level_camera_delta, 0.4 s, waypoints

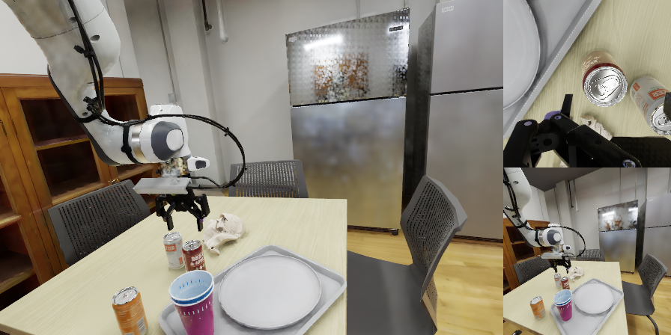R -225 332 665, -3 100 0, -98 -3 20, 86. Camera 490, -3 25 97, 99 11 0

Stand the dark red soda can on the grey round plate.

R504504502500501498501
